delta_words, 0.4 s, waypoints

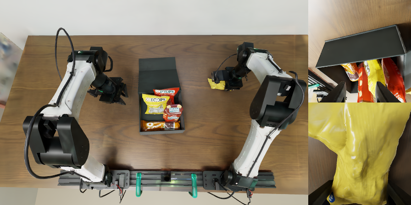R 349 779 370, -8 100 0, -1 0 100, 55. L -131 638 240, 42 90 -14, 28 3 96, 30. Camera 792, -1 94 33, 100 2 0

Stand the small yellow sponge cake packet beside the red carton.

R left 1 up 4 away 1 tipaway 1 ccw 1 close 4 L right 20 up 30 near 30 tipaway 30 cw 24 tipleft 2 open 9
